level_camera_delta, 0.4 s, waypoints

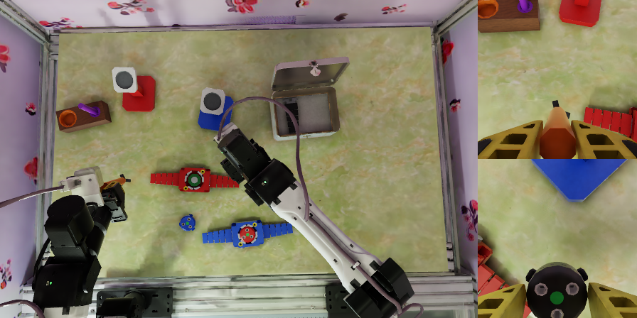R -2 780 80, -25 92 31, 79 1 61, 42. L -298 695 1, -9 76 65, 98 -3 17, 18. Camera 862, 0 100 9, 100 0 0

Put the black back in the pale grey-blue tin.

R656469585506549503485 L500500500500500500485
